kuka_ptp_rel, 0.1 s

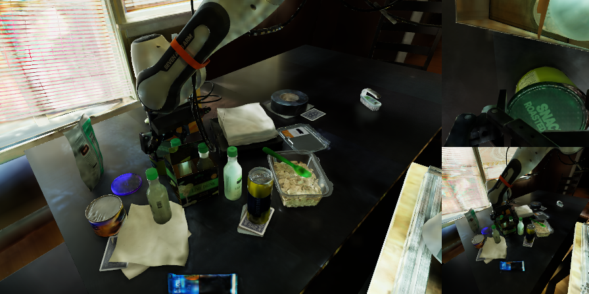R joints 3 54 6 -84 -8 137 27, 707 97 62, 0 0 -100, 24 97 0, 85. Camera 178 490 560, 51 -62 -60, -79 -61 -4

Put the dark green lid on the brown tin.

PTP_REL {A1 -0.02, A2 -0.12, A3 -0.02, A4 -0.27, A5 -0.01, A6 0.21, A7 0.01}
GRIP(44.5)
